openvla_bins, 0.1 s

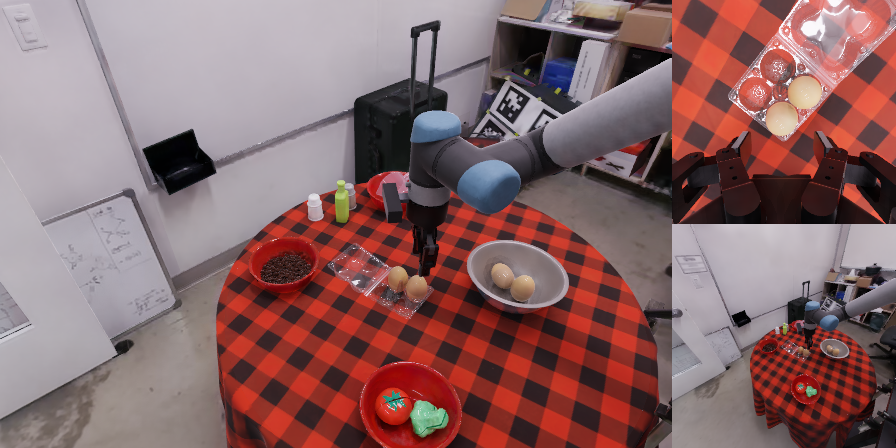R 172 70 861, 4 79 62, -3 -62 79, 58. Camera 712, -4 -79 -62

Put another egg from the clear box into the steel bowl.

128 128 128 128 128 128 174
